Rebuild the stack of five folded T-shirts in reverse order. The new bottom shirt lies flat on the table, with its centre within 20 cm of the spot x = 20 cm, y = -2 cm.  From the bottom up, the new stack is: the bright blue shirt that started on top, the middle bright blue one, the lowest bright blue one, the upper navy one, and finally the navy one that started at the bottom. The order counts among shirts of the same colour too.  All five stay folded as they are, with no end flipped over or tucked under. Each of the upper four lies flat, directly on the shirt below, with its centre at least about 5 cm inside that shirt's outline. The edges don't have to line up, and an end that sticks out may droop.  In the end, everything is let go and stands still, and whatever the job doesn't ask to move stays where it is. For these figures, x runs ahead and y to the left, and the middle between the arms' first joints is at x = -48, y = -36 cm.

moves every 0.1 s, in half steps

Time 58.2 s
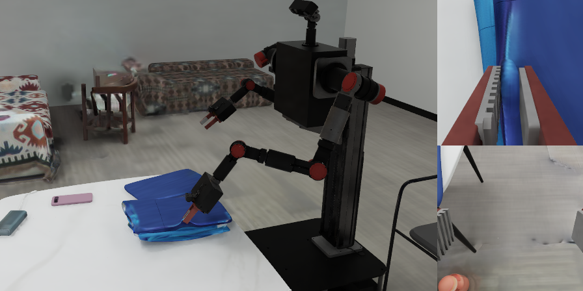C520 R483681809424560474468500595070e599665852 L473705612440579487479501598010e586662624

L501522492504500501520
L500508498500500500520
L500502500500500500514
hold
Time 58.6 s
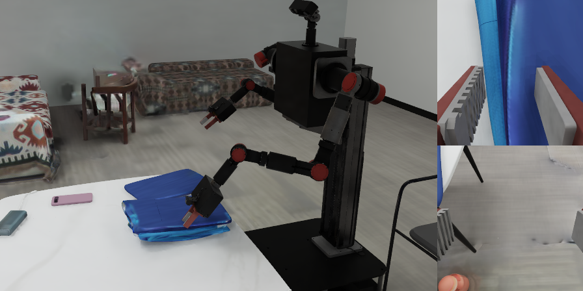C520 R483681809424560474468500595070e599665852 L473707611440579487479500598029e587662623

hold
hold
hold
hold
L499486504
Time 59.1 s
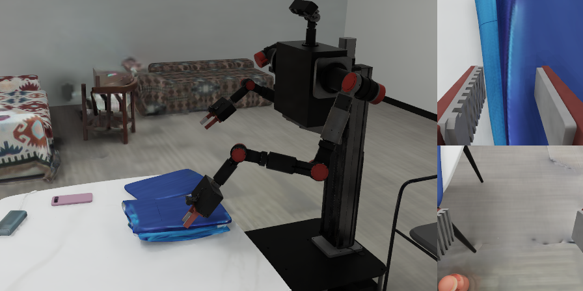C520 R483681809424560474468500595070e599665852 L474707611440579487479500598029e587662624

L496472510
L489462531502498500509
L485462552504496501509
L484472587506494503507
